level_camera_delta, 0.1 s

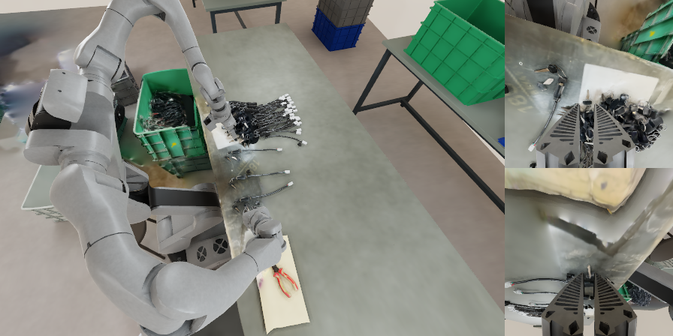R -6 919 328, -21 81 55, -93 0 -36, 22. L -99 886 732, 16 97 16, -54 -5 84, 31. Camera 949, 1 86 51, 100 -1 0

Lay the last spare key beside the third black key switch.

R501470499498500500501 L500500500500500500502
